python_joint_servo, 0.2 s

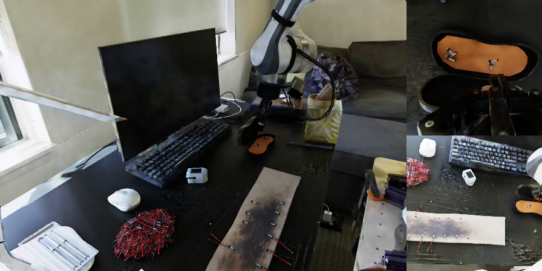R joints -33 20 7 -136 12 163 -49, 482 -232 89, 15 3 -99, -21 98 0, 4. Camera 158 611 497, 50 -75 -44, -84 -54 -5
arm.servo_j([-0.576, 0.354, 0.119, -2.373, 0.209, 2.853, -0.848])
arm.gripper.move(0.004)

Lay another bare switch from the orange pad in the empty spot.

arm.servo_j([-0.569, 0.225, 0.101, -2.412, 0.183, 2.741, -0.822])
arm.gripper.move(0.000)
